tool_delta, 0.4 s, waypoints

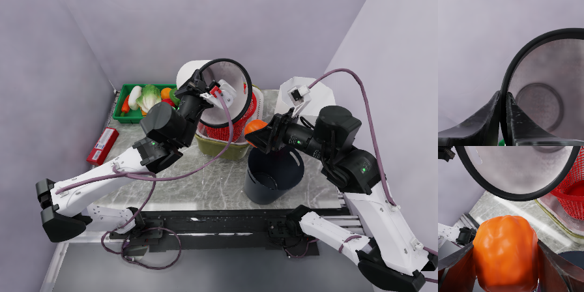R 112 451 317, -75 22 63, 65 45 61, 65. L -45 351 426, 33 -31 89, 74 67 -4, 9. Camera 864, 2 86 51, 100 -2 0

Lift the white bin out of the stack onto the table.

R498505518509504495460 L521496468528502517491
